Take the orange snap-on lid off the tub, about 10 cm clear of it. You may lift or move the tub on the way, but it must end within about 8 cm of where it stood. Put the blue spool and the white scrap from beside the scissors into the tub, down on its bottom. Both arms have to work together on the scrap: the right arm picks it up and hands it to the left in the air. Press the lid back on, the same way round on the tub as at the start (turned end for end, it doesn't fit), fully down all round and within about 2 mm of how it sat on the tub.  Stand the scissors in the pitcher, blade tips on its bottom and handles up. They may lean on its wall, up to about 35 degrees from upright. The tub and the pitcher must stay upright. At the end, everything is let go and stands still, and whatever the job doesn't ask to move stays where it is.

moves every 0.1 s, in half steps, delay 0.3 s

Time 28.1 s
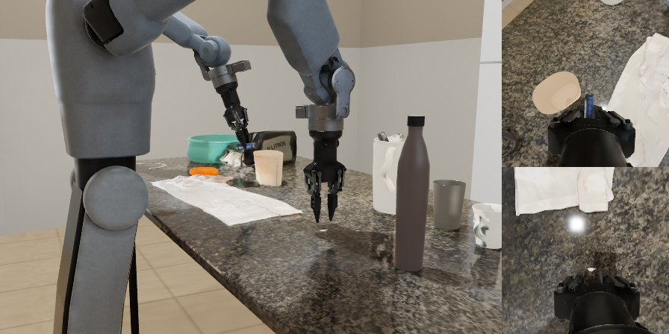C510 R545578521500600501588500547031e510442463 L501555636531594487457502410019e411435680

L544494555504554504490e565484468
L540494558504550504490
L539496551500546504490
L532494538497534505490
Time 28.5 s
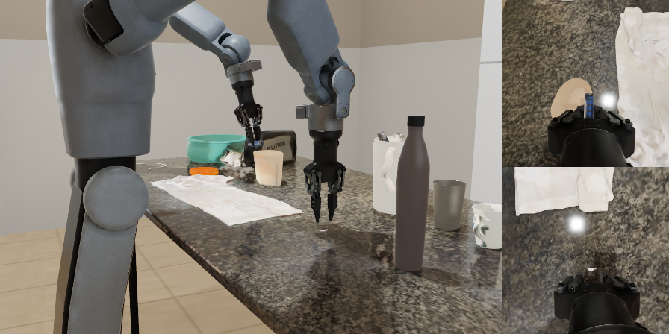C510 R545578521500600501588500547031e510442463 L509554649518596477416502445019e422430673

L528494530496522507490
L518494518498510504490
L513496509
L505496503
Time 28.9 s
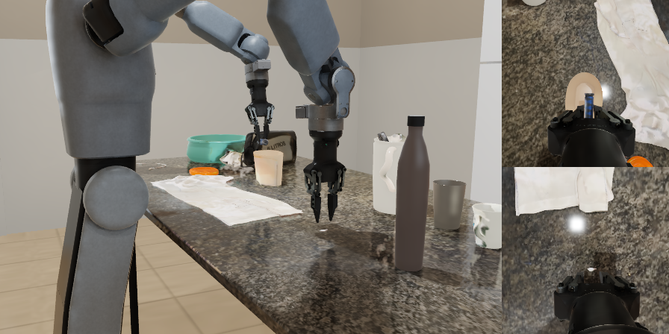C510 R545578521500600501588500547031e510442463 L515553657504596472404497474019e433432670

L504498500
L504498500
L504496500
L504496500
L502498501
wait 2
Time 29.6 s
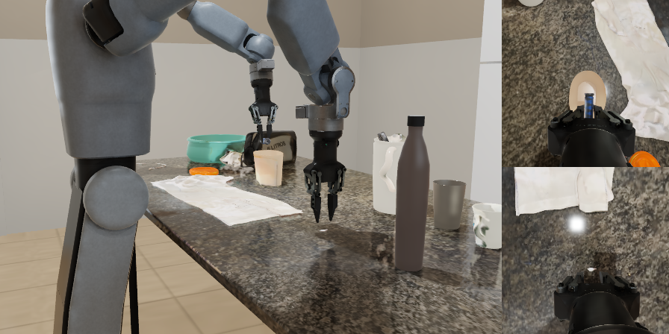C510 R545578521500600501588500547031e510442463 L516553658503596472403496476019e435434669

L505520485514500503490
L512540468529500505490
L503556459520502505490
L497566474507502504490
L495576488
L498574490
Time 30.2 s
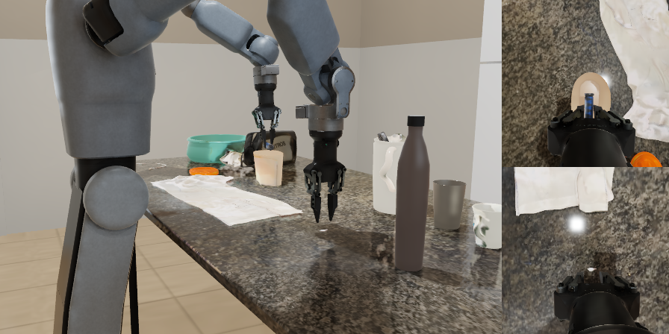C510 R545578521500600501588500547031e510442463 L519558655502599483403497475019e441433665

L497560496
L497550496
L501540498e510532507
L498536499e507530508
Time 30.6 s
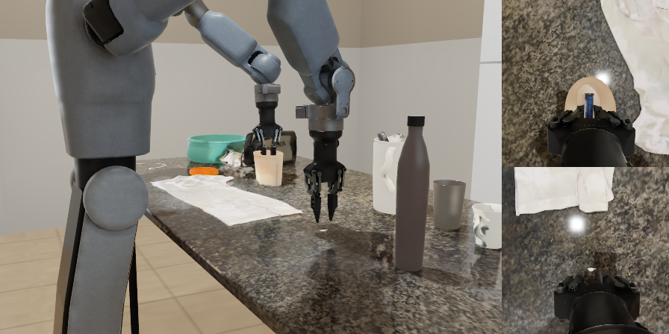C510 R545578521500600501588500547031e510442463 L519572652500599485403497476019e447439664

L501520498500498500514
L499508502500500500506
hold
hold
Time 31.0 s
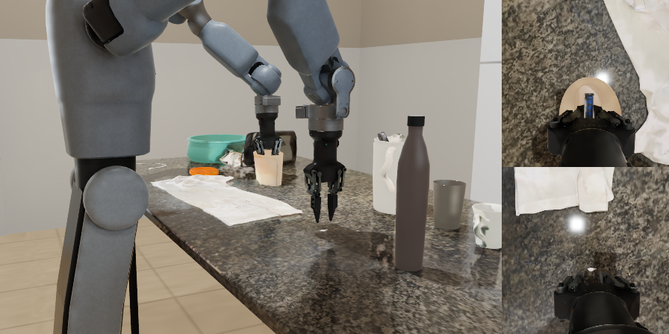C510 R545578521500600501588500547031e510442463 L519579651500599485403496476020e449444664

hold
hold
hold
hold
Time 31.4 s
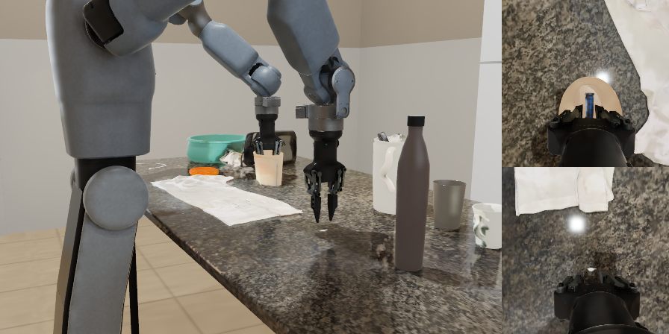C510 R545578521500600501588500547031e510442463 L519580651500599485403497476025e450445665

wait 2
R500504500
R499508502
R498510504
R500506504
R503506504
R503508504
R501510503
R501508503
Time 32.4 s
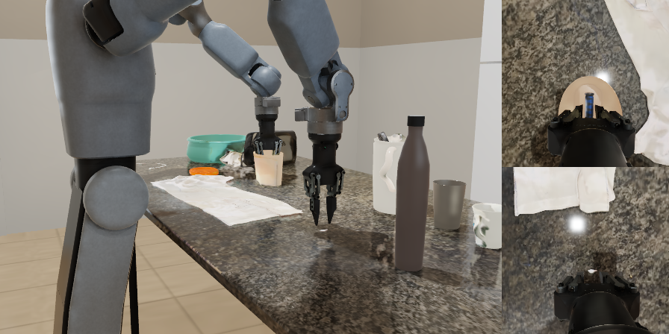C510 R545580521500600501588500547031e511443464 L519580651500599485403497476025e450445665

R502506501
R502508501
R502506501
R502506501e504494511
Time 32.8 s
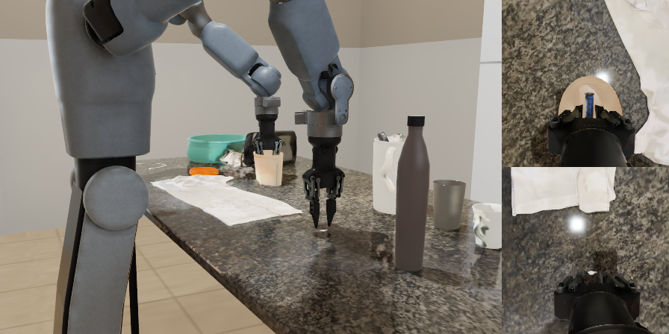C510 R545582522500600501588500547031e512444465 L519580651500599485403497476025e450445665

R504508502e504494511
R501506498
R499508497
R498510499
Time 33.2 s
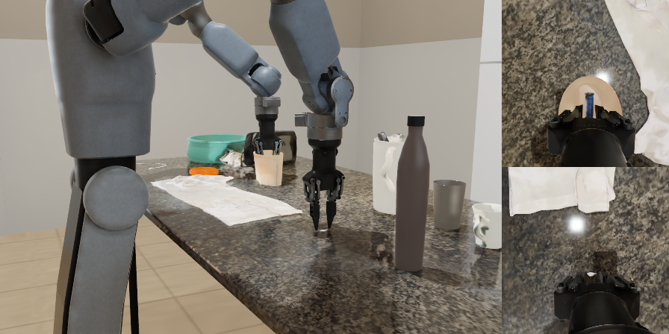C510 R545583522500600502588500547031e513444466 L519580651500599485403497476025e450445665

R500500500
R500500500
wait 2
R500502500
R500504500
R500504500500500500469
R498504499500500500469
R498502499500500500480
R499502497500500500480
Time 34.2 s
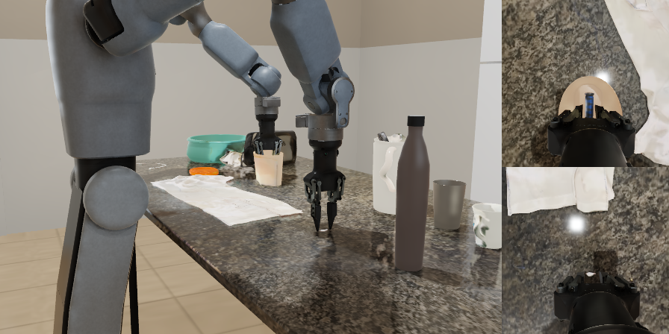C510 R545583522500600501588500547030e513444467 L519580651500599485403497476025e450445665

R499502497500500500480
R499502497
R499502497
R499502497
R499502497
R499502497
R499502497
R499502497
R499502497
R497472501 L500462504
R498440504 L498426508
R501422538513500493490 L503388513
R499422564525502486490 L498372513
R493434595536502482490 L504376504496494498493
